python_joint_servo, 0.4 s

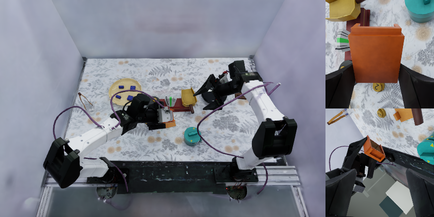R joints 5 89 77 -59 -46 44, 291 -141 226, 17 73 -67, -43 -55 -71, 83. L joints -41 72 47 -14 21 45, 246 43 156, 31 -75 -59, -92 -7 -39, 64. Camera -174 26 968, 50 1 -87, -1 -100 -2
right.servo_j([0.086, 1.559, 1.350, -1.025, -0.798, 0.764])
right.gripper.move(0.083)
left.servo_j([-0.715, 1.260, 0.821, -0.251, 0.374, 0.790])
left.gripper.move(0.064)

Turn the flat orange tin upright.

right.servo_j([0.205, 1.736, 1.302, -0.835, -1.236, 1.311])
right.gripper.move(0.091)
left.servo_j([-0.704, 1.261, 0.754, 0.206, 0.379, 0.673])
left.gripper.move(0.024)
